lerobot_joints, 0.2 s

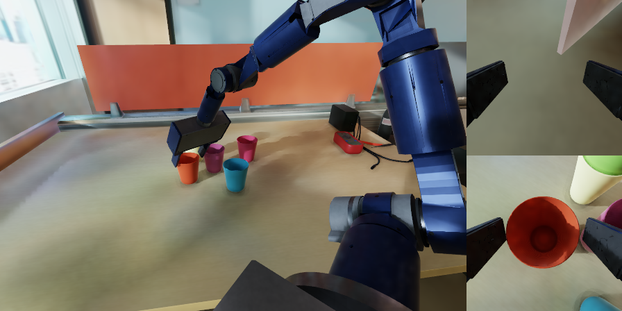R joints 62 76 80 92 -10 23 3, 564 -439 91, 56 -11 -82, -21 -98 -1, 85. L joints -92 -102 79 -48 36 0 -20, 566 384 -516, 74 0 -67, 0 -100 -1, 86. Torso joints 225. Base. Head -53 28. Camera 89 -41 421, 53 -70 -47, -80 -60 0
{"right_j1.pos": 61.6, "right_j2.pos": 76.1, "right_j3.pos": 80.5, "right_j4.pos": 91.7, "right_j5.pos": -10.4, "right_j6.pos": 23.5, "right_j7.pos": 3.2, "right_grip.pos": 99, "left_j1.pos": -91.7, "left_j2.pos": -101.6, "left_j3.pos": 79.1, "left_j4.pos": -47.5, "left_j5.pos": 36.1, "left_j6.pos": 0.4, "left_j7.pos": -19.9, "left_grip.pos": 100, "t1.pos": 225.5, "forward.pos": 0.0, "left.pos": 0.0, "turn_left.pos": 0.0, "pan.pos": -52.6, "tilt.pos": 28.0}

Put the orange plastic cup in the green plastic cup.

{"right_j1.pos": 61.0, "right_j2.pos": 76.0, "right_j3.pos": 80.5, "right_j4.pos": 91.4, "right_j5.pos": -10.4, "right_j6.pos": 23.1, "right_j7.pos": 3.2, "right_grip.pos": 100, "left_j1.pos": -91.7, "left_j2.pos": -101.6, "left_j3.pos": 79.1, "left_j4.pos": -47.5, "left_j5.pos": 36.1, "left_j6.pos": 0.4, "left_j7.pos": -19.9, "left_grip.pos": 100, "t1.pos": 225.5, "forward.pos": 0.0, "left.pos": 0.0, "turn_left.pos": 0.0, "pan.pos": -52.4, "tilt.pos": 27.9}
